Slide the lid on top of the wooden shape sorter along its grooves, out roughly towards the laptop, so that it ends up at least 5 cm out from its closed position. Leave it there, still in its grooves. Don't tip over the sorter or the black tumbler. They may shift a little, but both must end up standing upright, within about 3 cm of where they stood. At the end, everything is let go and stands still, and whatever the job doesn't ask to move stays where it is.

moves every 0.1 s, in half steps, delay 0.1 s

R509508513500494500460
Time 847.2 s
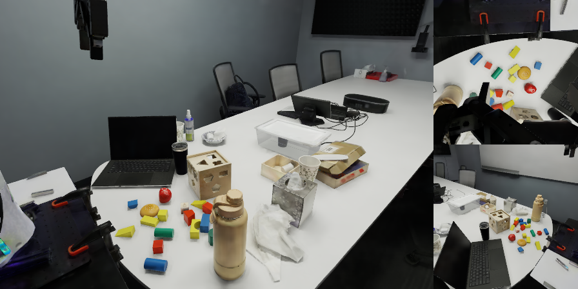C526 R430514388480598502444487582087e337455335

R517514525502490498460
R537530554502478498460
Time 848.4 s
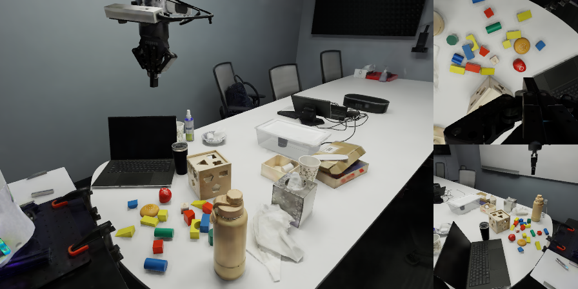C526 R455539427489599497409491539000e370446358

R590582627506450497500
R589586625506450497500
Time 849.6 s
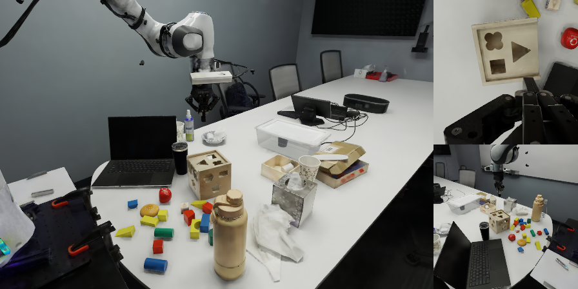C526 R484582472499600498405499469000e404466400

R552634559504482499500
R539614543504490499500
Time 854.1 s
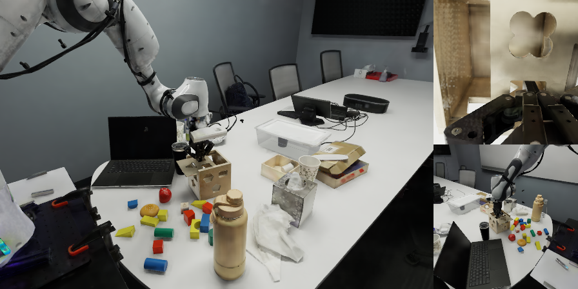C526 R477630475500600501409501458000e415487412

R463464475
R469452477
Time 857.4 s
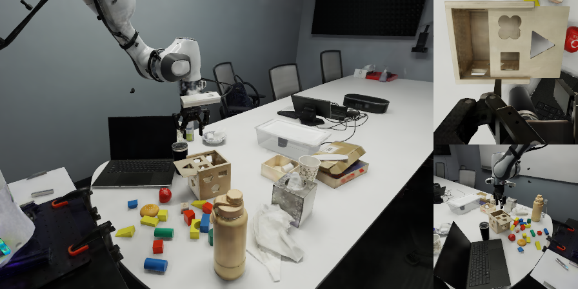C526 R472598472500600500409500460067e404467401

R498494498500500500516
R498492500502500500508
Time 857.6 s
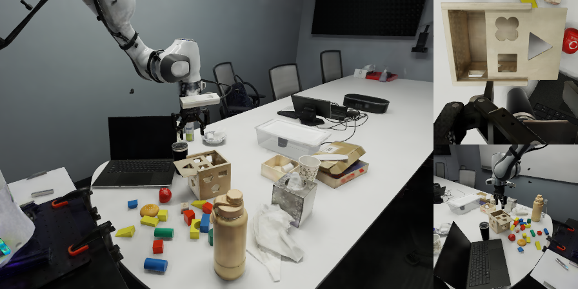C526 R472598472500600499409500459083e404467401

R500492502
R498494500
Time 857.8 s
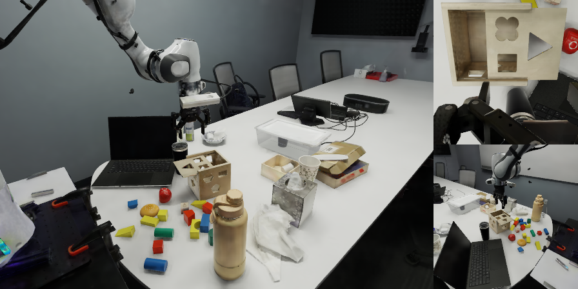C526 R472598472500600500409500459087e404466401

hold
hold
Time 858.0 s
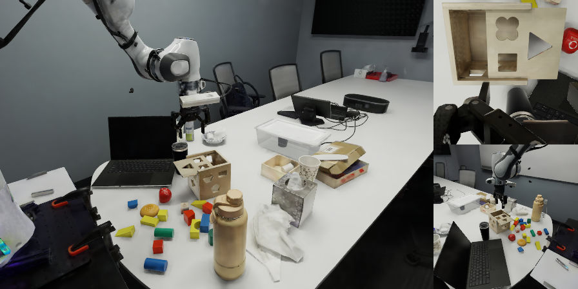C526 R472597471500600500409500459087e403466400

hold
hold
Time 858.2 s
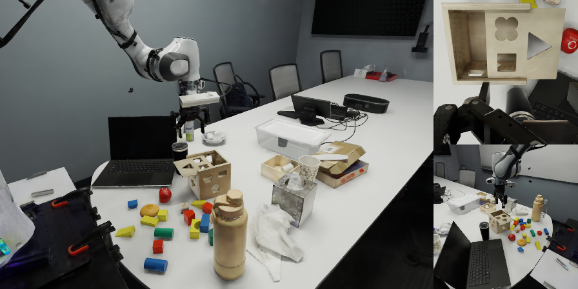C526 R471597471500600500409500459087e403466400

hold
R503502504
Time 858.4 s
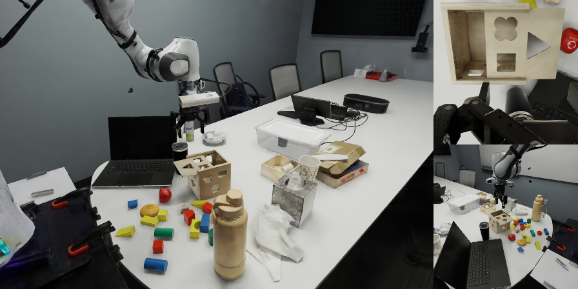C526 R471597471500600500409500459087e403466400

R503500504
R503500504
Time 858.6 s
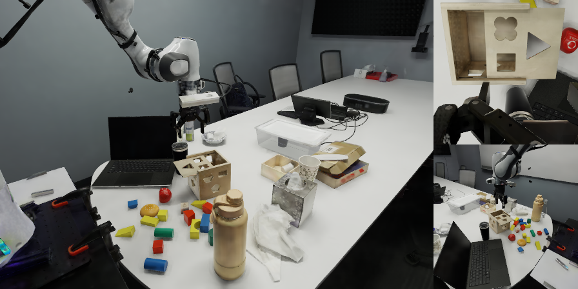C526 R471597471500600500409500459087e403466400

R503500504
R503500504
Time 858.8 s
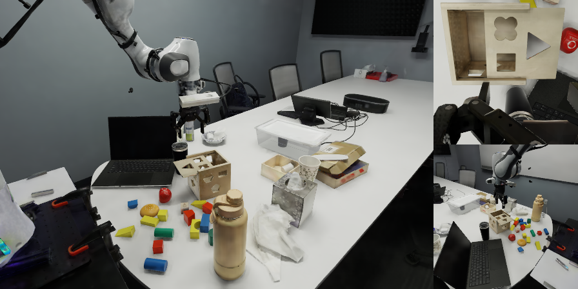C526 R471597471500600500409500460087e403466400

R503500504
R503500504
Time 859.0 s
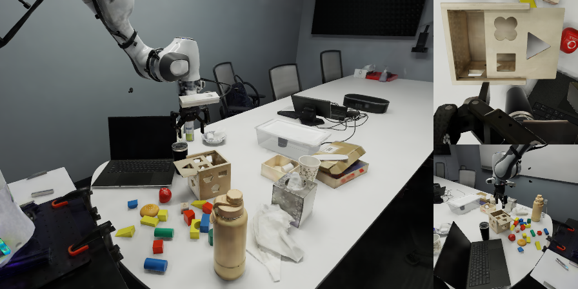C526 R471597471500600500409500459087e403466400

R503502504
hold
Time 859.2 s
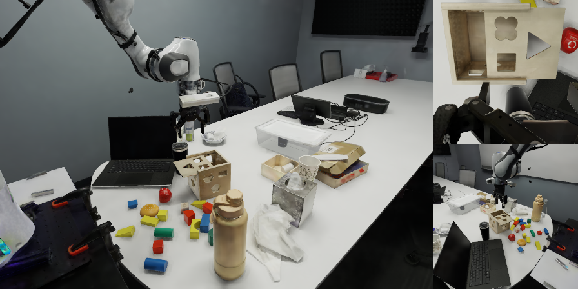C526 R471597471500600500409500459087e403466400

hold
hold
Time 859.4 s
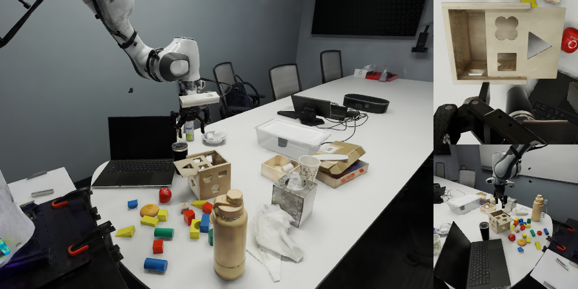C526 R471597472500600500409500459087e403466400

hold
hold
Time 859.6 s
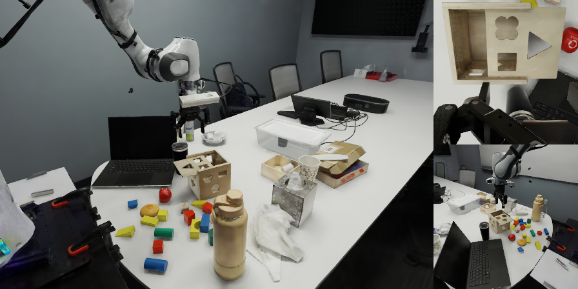C526 R472597472500600500409500459087e403466400

done
